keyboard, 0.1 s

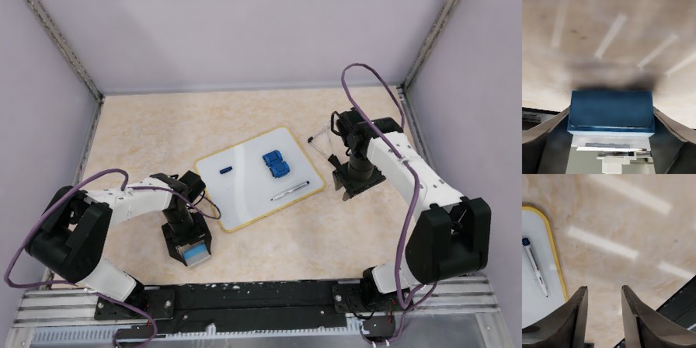R 208 742 370, 15 99 7, 44 -1 -90, 32. L -198 854 237, 11 96 -25, 90 2 44, 62. Camera 874, -2 87 50, 100 2 0

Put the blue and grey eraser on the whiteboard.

L> d4 r16 w7 i2 e2 l2 x41
